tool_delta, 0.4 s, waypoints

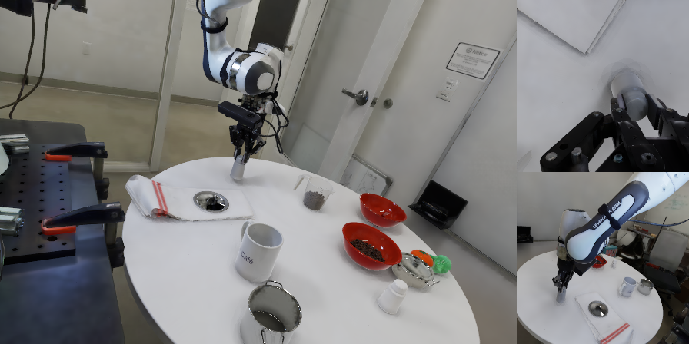R 55 392 903, 1 100 0, -81 1 58, 28. Camera 476, 12 42 90, 96 -28 0

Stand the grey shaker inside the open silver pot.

R510500444499502500472
